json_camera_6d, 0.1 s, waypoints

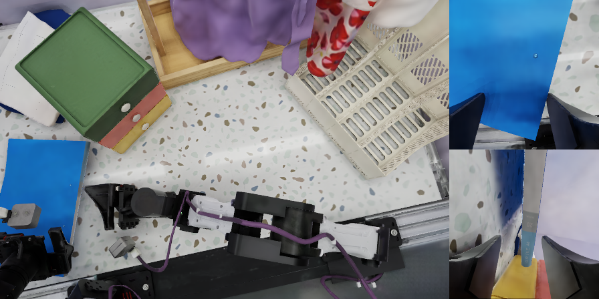R -306 104 704, -98 8 19, -20 -19 -96, 53. L -389 223 661, -10 -29 95, 99 -8 8, 76. Camera 758, 0 -18 -98
{"right": {"position": [-0.306, 0.104, 0.704], "rotation": [0.046, 0.979, -0.198, -0.202, -0.185, -0.962], "gripper": 0.053}, "left": {"position": [-0.389, 0.223, 0.661], "rotation": [-0.056, -0.954, -0.295, 0.993, -0.084, 0.082], "gripper": 0.076}}

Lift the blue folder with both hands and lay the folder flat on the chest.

{"right": {"position": [-0.311, 0.104, 0.716], "rotation": [0.009, 0.979, -0.202, -0.188, -0.197, -0.962], "gripper": 0.054}, "left": {"position": [-0.411, 0.216, 0.651], "rotation": [-0.006, -0.949, -0.316, 0.978, -0.071, 0.194], "gripper": 0.074}}
